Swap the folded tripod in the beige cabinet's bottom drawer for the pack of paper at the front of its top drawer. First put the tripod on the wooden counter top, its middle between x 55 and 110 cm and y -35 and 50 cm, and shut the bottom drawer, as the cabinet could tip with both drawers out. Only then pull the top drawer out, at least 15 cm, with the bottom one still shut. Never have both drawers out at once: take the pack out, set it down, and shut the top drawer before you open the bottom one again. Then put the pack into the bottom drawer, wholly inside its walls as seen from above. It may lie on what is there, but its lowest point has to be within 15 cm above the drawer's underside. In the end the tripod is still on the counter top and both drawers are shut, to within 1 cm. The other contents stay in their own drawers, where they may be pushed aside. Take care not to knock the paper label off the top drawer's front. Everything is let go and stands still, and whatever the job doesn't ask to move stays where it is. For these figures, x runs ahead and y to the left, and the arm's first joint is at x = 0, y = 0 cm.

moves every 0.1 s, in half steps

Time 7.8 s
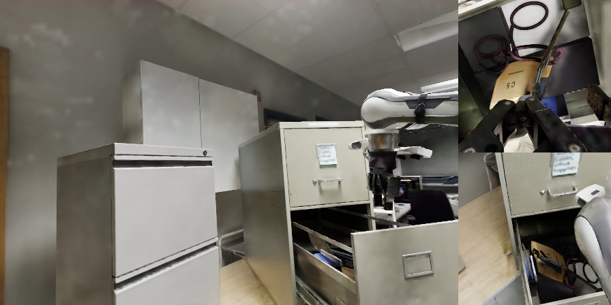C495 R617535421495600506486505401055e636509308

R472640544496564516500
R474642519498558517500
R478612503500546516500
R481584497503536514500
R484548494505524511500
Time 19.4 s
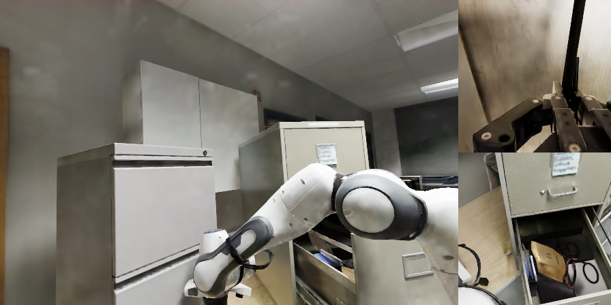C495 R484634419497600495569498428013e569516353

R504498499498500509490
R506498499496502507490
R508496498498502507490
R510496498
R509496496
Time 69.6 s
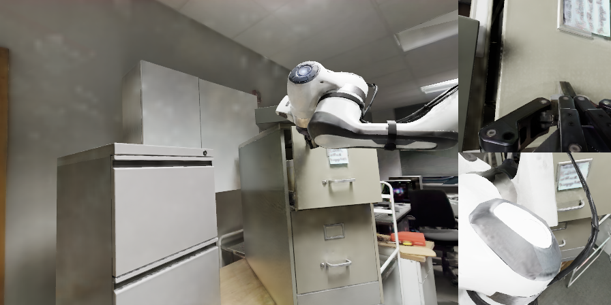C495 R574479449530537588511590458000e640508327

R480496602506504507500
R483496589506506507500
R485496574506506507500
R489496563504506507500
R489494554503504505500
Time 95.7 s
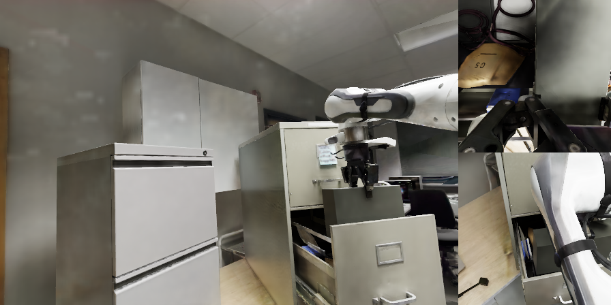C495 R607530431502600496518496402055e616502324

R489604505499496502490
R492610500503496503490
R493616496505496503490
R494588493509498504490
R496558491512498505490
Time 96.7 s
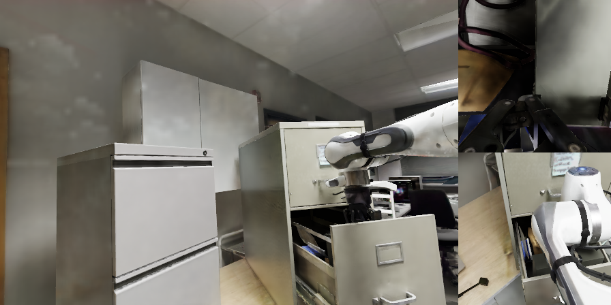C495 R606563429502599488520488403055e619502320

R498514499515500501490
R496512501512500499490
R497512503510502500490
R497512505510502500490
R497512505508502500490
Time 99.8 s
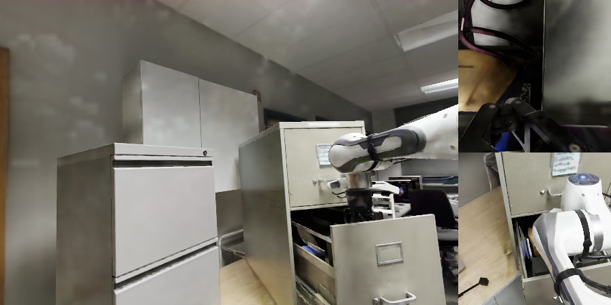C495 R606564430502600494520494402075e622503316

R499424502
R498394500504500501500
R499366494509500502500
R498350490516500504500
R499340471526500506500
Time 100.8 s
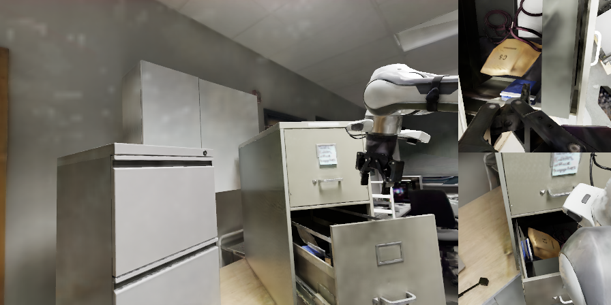C495 R610521415494595530518531407075e631514292

R520592347546498509460
R510646390545498508460
R494684460538500505460e547690357
R482698513532500505460e534654403
R477654539519498503460
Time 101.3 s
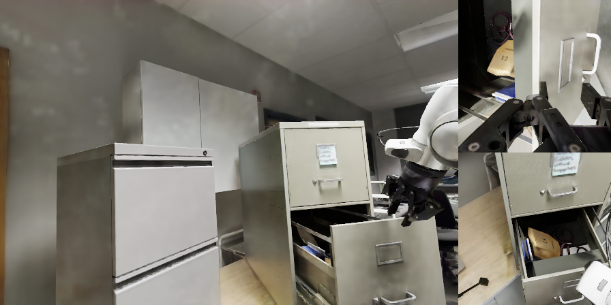C495 R613541403490583554516555418038e640541264

R478604546509498504460
R486552534502500501466
R494522526500500500476
R499512515498500499486
R502510508496500499495
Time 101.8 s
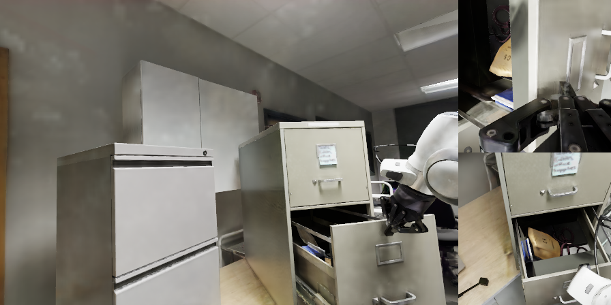C495 R610550408488580558516559421000e642545262

R503512505
R503512503
R503512503
R503512503
R503510503
R502508501
hold
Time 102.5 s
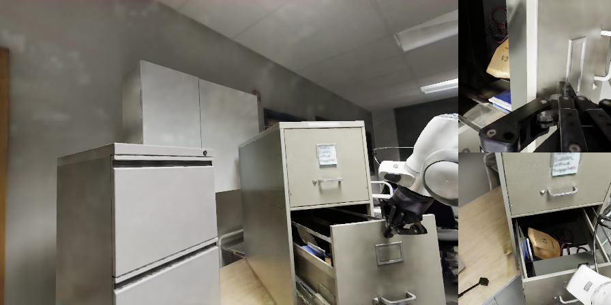C495 R610551409489582557516558420000e642544263

hold
R501498498
R501496498
R501496498
R501496498
R501498498
hold
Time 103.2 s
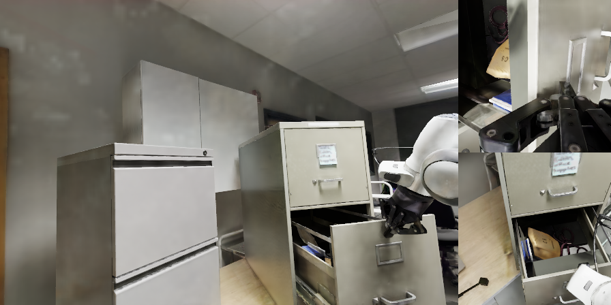C495 R610551409489582557516558420000e642543263

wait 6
R498500507
R496498516
R495498528
R493498541
R489498563506502501500
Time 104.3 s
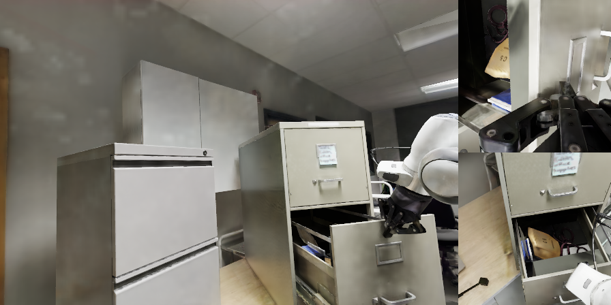C495 R610551410489582556516557419000e642542264

R486498584511502502500
R481498606515502503500
R478498619517502504500
R477498625517502504500
R477498625518504506500
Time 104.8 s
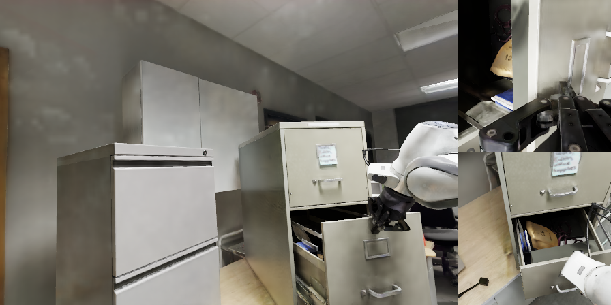C495 R608551420488580559517561422000e642535269

R478498621518504506500
R480496618517504504500
R479496616516504504500
R479496616516504504500
R479496616516504504500
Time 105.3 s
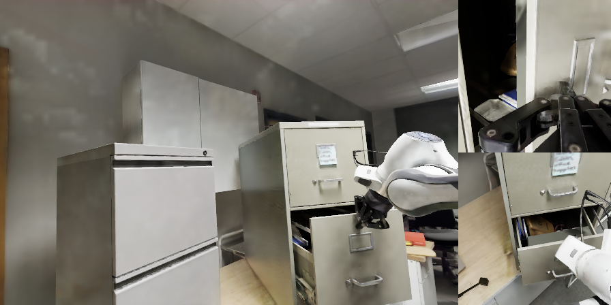C495 R604551437486574566516568428000e641525280

R479496616516504506500
R479494616518504506500
R479494616517504504500
R481494616517504504500
R481494616516504504500
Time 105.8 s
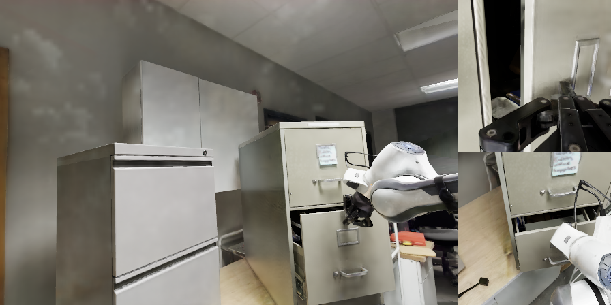C495 R602551450485568571515573433000e638516290

R481494614516504504500
R482494605516506504500
R486492594514506505500
R488492579511506503500
R489492566507504504500
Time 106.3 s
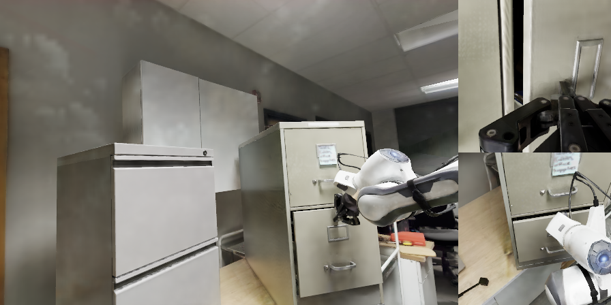C495 R599551463485564576514577438000e634510302

R491492558505504505500
R494494553505504505500
R494494545505504505500
R494494545505504505500
R494494545505504505500
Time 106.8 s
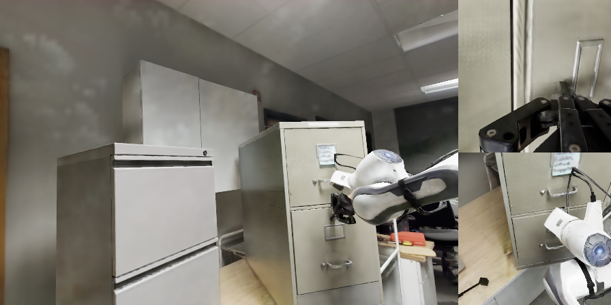C495 R598551468485563576515577438000e633508307

R496492542505504505500
R496494542505504505500
R496492542505504505500
R496492542505504505500
R496492542505504505500
R496492542505504505500
R496492542505504505500
R496492542505504505500
R496492542505504505500
R496492542505504505500
R496492542505504505500
R499492523505504505500
R503492503505504505500
R513488460505504505500
R520484415505504505500
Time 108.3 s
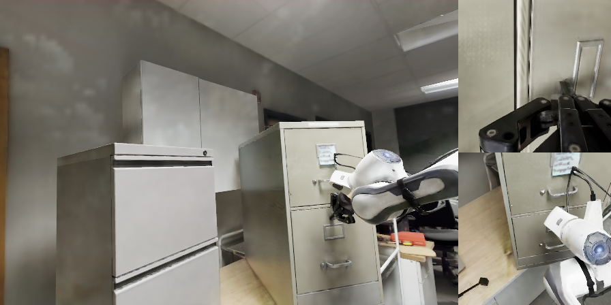C495 R598551469485563576515577438000e633508307

R527466376505504505500
R529452349503504505500
R525446352501504506500
R522450363503502505500
R516468395503502503540
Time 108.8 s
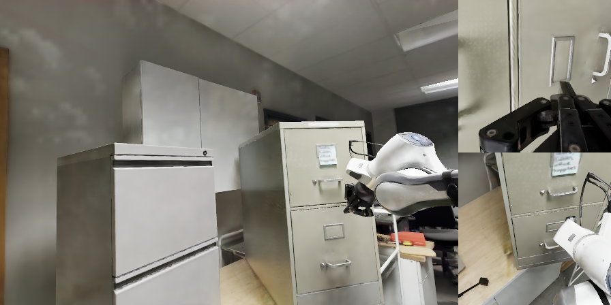C495 R603540448485562577513579440001e639519286

R510484423501502504540
R503500454500502502540
R500508473500502500540
R498512484500502500540
R500512490500504500540
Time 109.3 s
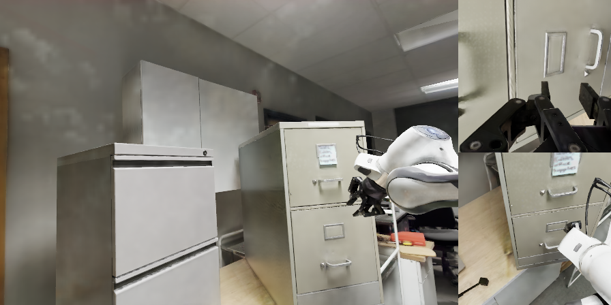C495 R604538442484561577513579440044e641525279

R502510489500504500540
R502508491500504500539
R502506491500504500530
R501504494500502502520
R499502496501502504511
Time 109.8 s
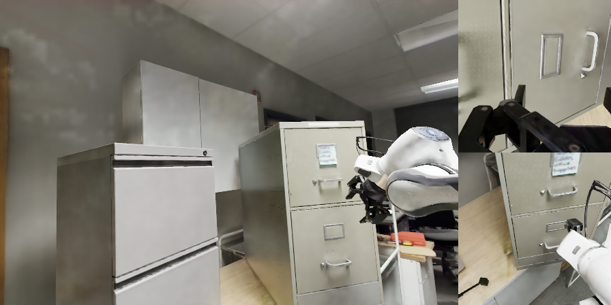C495 R604539441486562577513579440086e640525278

hold
hold
R496498501
R497498503
R497498503
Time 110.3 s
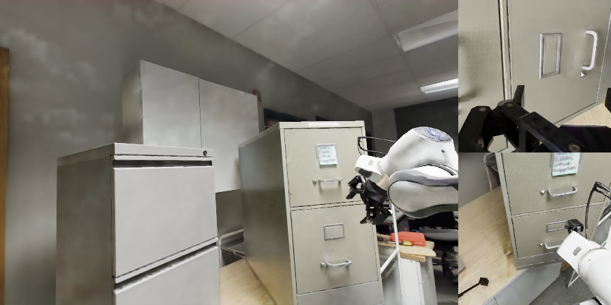C495 R604539440485561578511579440087e640526278

hold
hold
hold
hold
hold
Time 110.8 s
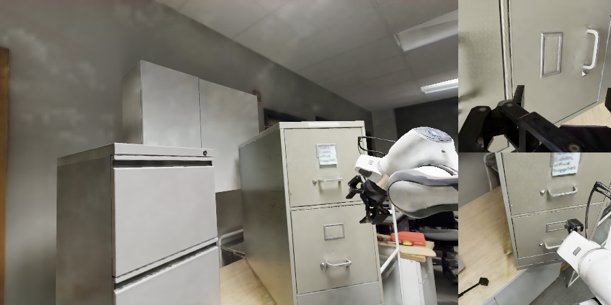C495 R604539440485561578511579440087e640526278

hold
hold
hold
hold
hold
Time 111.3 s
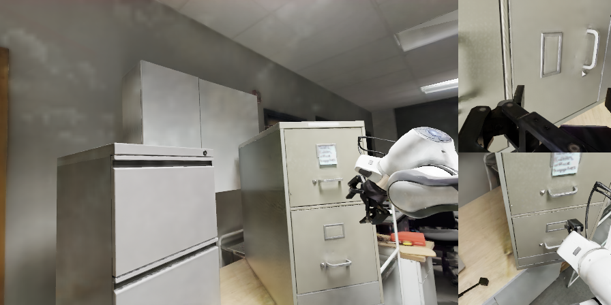C495 R604539440485561578511579440087e640526278

hold
hold
hold
hold
hold
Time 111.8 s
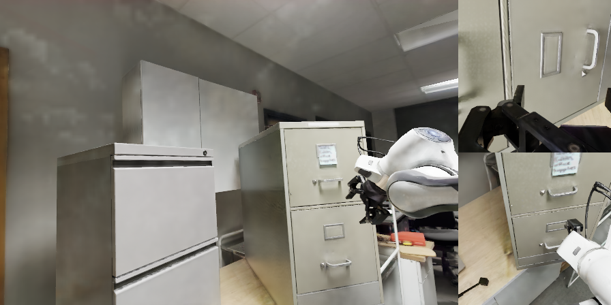C495 R604539440485561578511579440087e640525278

done
